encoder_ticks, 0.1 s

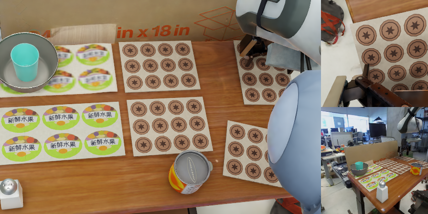R joints -14 48 -6 -90 5 139 -12, 659 -232 23, 0 -2 -100, 17 98 -2, 87. Camera 159 196 861, 43 -20 -88, -8 -98 19
1890,2599,1976,1027,2106,3627,1908,87

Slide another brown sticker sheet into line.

1889,2610,1977,1041,2112,3618,1903,87
